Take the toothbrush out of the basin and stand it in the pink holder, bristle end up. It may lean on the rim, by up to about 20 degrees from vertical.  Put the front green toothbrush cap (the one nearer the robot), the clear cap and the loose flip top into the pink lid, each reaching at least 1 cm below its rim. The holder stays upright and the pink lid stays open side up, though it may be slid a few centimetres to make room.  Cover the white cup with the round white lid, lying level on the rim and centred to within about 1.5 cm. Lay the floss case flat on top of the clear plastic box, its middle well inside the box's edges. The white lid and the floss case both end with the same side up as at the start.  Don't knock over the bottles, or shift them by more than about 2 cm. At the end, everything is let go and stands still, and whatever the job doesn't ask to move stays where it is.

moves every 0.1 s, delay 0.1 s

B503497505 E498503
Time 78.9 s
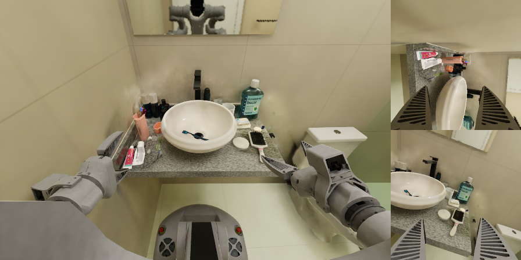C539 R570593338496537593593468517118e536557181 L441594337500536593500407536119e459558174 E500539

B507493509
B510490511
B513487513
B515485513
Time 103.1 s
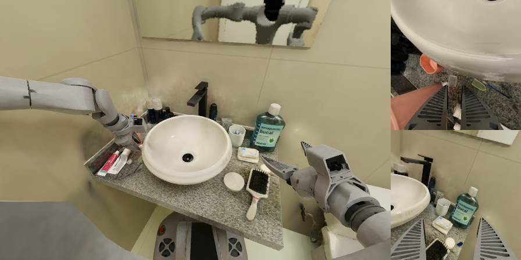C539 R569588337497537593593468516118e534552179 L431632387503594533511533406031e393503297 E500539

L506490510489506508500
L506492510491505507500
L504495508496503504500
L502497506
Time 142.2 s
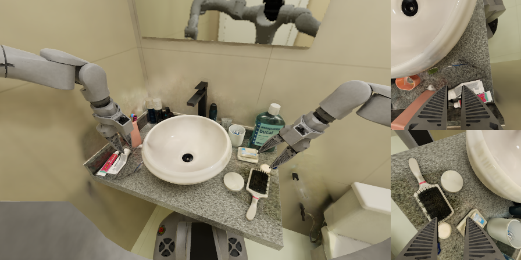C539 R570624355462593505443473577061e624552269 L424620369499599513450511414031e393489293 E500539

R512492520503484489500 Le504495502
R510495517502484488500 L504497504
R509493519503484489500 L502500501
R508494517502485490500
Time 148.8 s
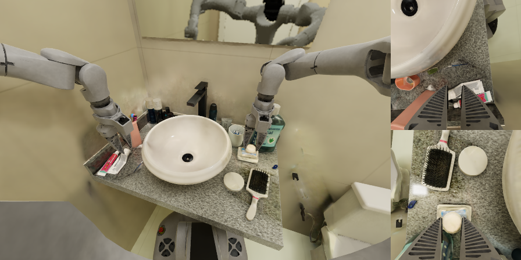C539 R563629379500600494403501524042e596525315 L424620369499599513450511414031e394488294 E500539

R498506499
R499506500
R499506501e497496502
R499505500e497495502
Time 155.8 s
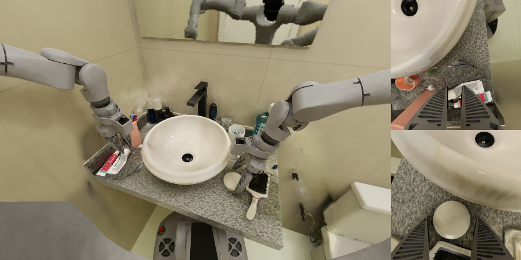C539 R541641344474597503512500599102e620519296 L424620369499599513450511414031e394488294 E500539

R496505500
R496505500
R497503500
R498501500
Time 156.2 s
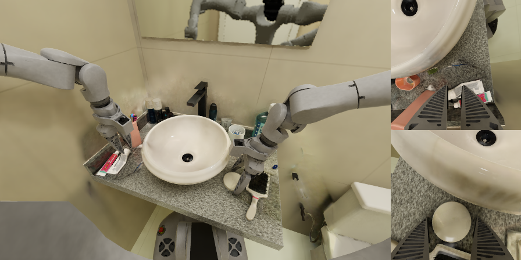C539 R540643344474597503512500599102e619520296 L424620369499599513450511414031e394488294 E500539

hold
hold
hold
hold
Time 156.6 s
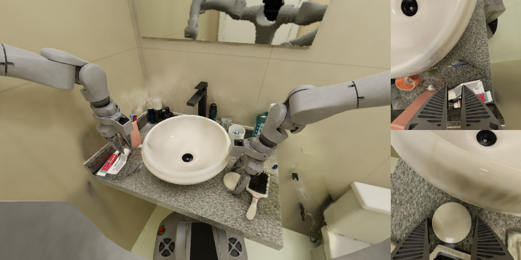C539 R540642344474596503512500599102e619520296 L424620369499599513450511414031e394488294 E500539

hold
R500500500499500500473
R500500500499500500473
R500500499500500501487
R500500499500500501493
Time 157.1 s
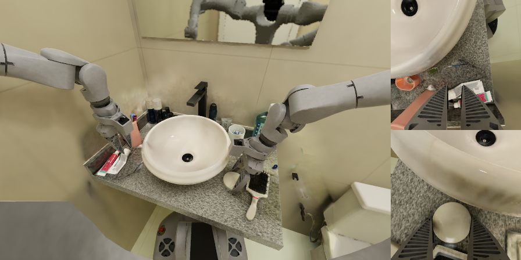C539 R540642345473596503512501599083e619520297 L424620369499599513450511414031e394488294 E500539

R501501499500499500493
R501501499500499499493
R504487502500501500490
R507474505501502500490
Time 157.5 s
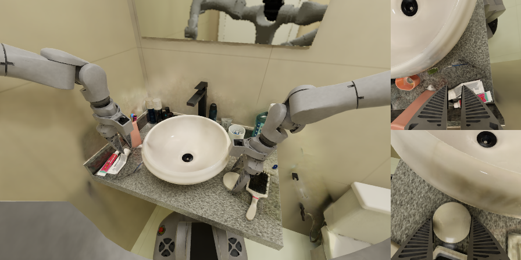C539 R541639345473596503512501599083e620519295 L424620369499599513450511414031e394488294 E500539

R511473518504505499490
R513479529507507499490
R514483533508508499490
R514486532507509499490
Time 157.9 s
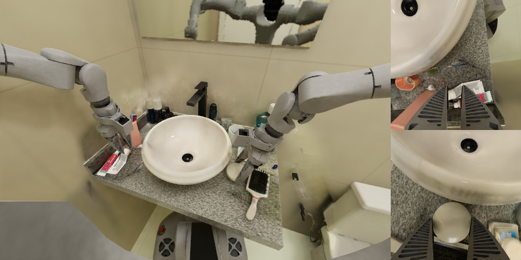C539 R545633353475596511520494598083e622517293 L424620369499599513450511414031e394488294 E500539

R514487534508509498490
R516488536508509498490e502508497
R510493521505505499490e502508497
R513499515503506498490
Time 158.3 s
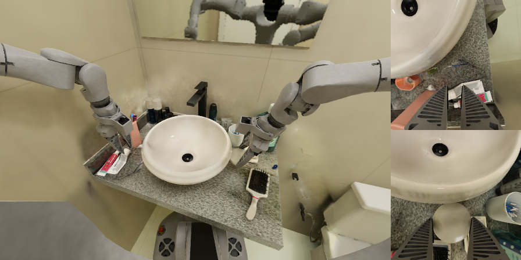C539 R549628365478595523530484594082e622518293 L424620369499599513450511414031e394488294 E500539

R513492527506509498490
R514488534507510498490
R509494519503505498490
R506492519501506497490
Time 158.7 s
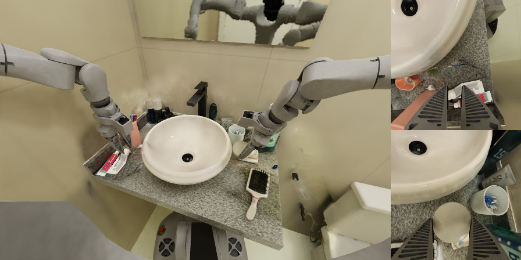C539 R554625375483593532540477589082e620518295 L424620369499599513450511414031e394488294 E500539

R505486527501510497490e484501521
R506484531501511496490e481501524
R505491528497513499490
R501491532495514502490
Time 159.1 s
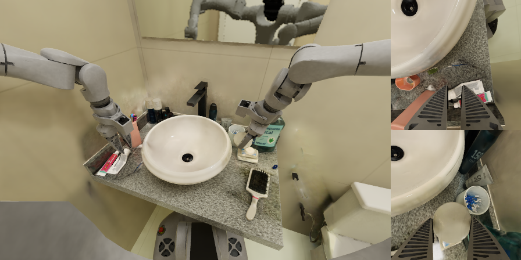C539 R556619386491594533553477581082e614518302 L424620369499599513450511414031e394488294 E500539

R501494522497509501490
R498496518495509504490
R497496524493512508490
R497494529493513508490
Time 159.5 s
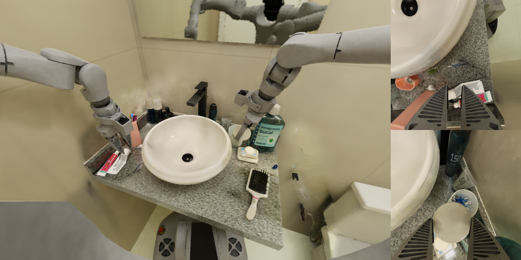C539 R556616396489596527567487573082e606518310 L424620369499599513450511414031e394488294 E500539

R496496524494512507490
R496496518495509505490
R497503512496506504490
R498507510498504503490e487499507
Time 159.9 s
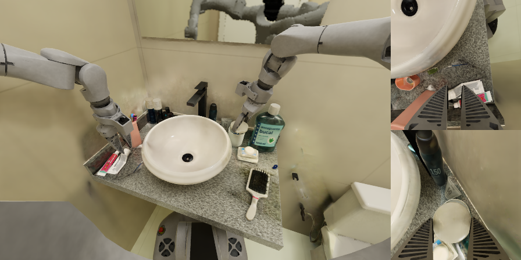C539 R555615404485596522577498564082e597518315 L424620369499599513450511414031e394488294 E500539

R499508508498504502490e489499506
R497500510500503502490
R497502506
R499506501
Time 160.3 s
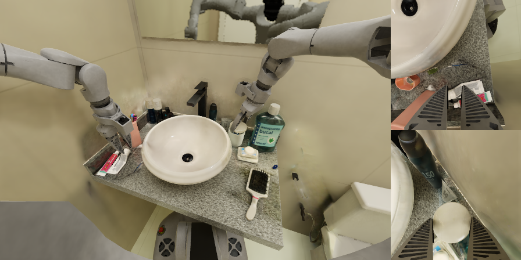C539 R555618407484596521580500560082e594519317 L424620369499599513450511414031e394488294 E500539

R499506500
R500506500
R500506501
R501506501
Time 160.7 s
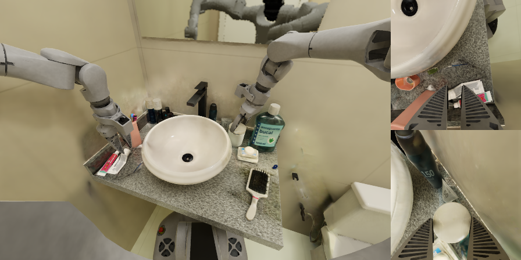C539 R554620406483596521580501560082e594520317 L424620369499599513450511414031e394488294 E500539

R501504501
R501501501
hold
R502500501
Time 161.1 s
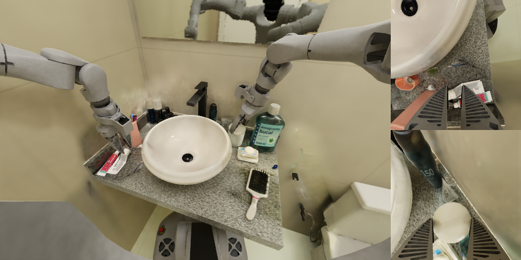C539 R554621406483596521580501560082e594520317 L424620369499599513450511414031e394488294 E500539

R502500501
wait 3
R500500501500500500514
R500500501500500500514
R500500500500500500511
hold
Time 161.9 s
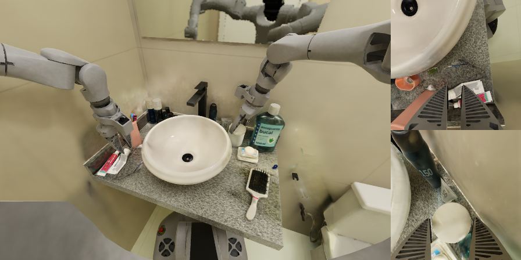C539 R554621407483596521580501560094e594520317 L424620369499599513450511414031e394488294 E500539

hold
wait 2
R502488497
R504477495
R506464493
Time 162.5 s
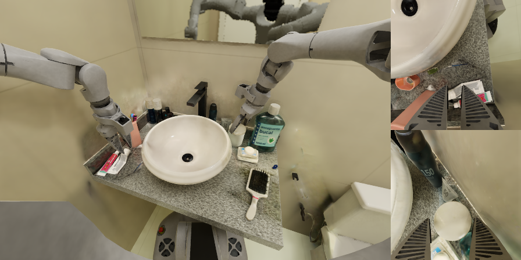C539 R555618405483596521580501561094e595518316 L424620369499599513450511414031e394488294 E500539

R506456492
R507459494
R506465495
R502479497
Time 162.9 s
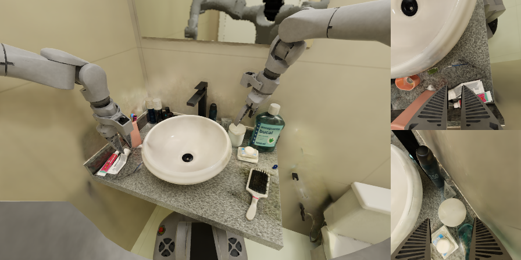C539 R558603402484596521580500560094e599511315 L424620369499599513450511414031e394488294 E500539

R500491499
R499498499
R499498499
R499498499
